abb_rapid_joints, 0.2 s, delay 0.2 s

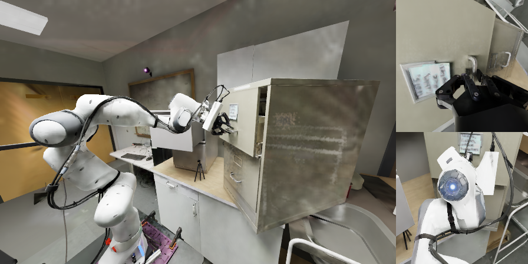R joints -41 -33 5 -137 -13 163 -73, 459 -337 537, 63 -58 -51, -37 35 -86, 24. Camera -182 -539 686, 82 53 -23, 53 -84 -4
MoveAbsJ [-41.0,-32.6,4.5,-137.0,-12.8,163.4,-73.1], vmax, fine, tool0;
g_MoveTo 24.5;

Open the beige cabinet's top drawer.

MoveAbsJ [-40.2,-32.6,3.7,-136.8,-12.6,163.3,-74.0], vmax, fine, tool0;
g_MoveTo 0.0;
